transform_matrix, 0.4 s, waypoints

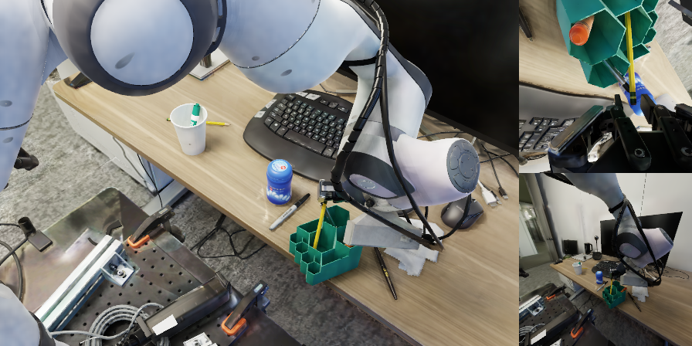R 577 -88 129, 10 63 -77, -77 54 34, 30. Camera 71 -407 817, 48 49 -73, 70 -71 -1
matrix: -0.625 -0.775 0.098 0.577 -0.566 0.536 0.627 -0.088 -0.538 0.336 -0.773 0.129; gripper: 0.030

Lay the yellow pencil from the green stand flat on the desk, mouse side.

matrix: -0.624 -0.775 0.099 0.573 -0.580 0.545 0.606 -0.086 -0.524 0.320 -0.789 0.126
